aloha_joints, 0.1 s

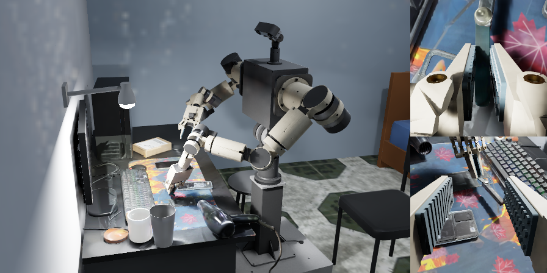R joints 146 -77 16 115 22 -58 -147, 409 -48 214, 50 73 -46, 85 -50 14, 36. L joints -134 -92 133 -64 -50 72 41, 538 142 53, 11 -57 -82, -98 -19 0, 10. Camera 948 1674 871, -32 -88 -34, -94 34 0
[-2.338, -1.609, 2.329, -1.115, -0.875, 1.248, 0.720, 0.14, 2.545, -1.340, 0.273, 2.010, 0.392, -1.019, -2.571, 0.48]

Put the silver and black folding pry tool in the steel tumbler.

[-2.341, -1.608, 2.331, -1.116, -0.870, 1.253, 0.727, 0.08, 2.545, -1.340, 0.273, 2.010, 0.392, -1.019, -2.571, 0.49]
